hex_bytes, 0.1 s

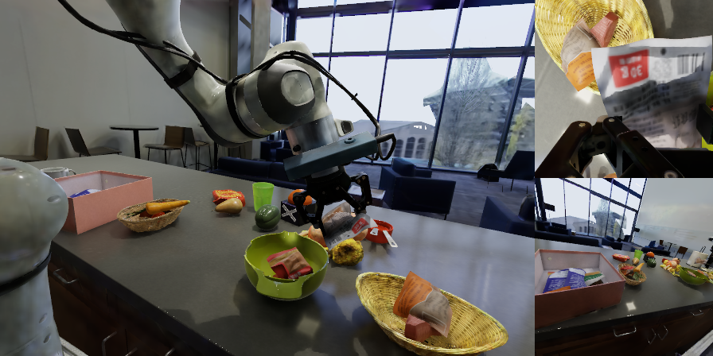R 154 209 461, 38 92 -5, -92 38 9, 67. Camera 382, 1 23 97, 100 -4 0

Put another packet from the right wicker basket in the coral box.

7B788B7C97F08028113F5
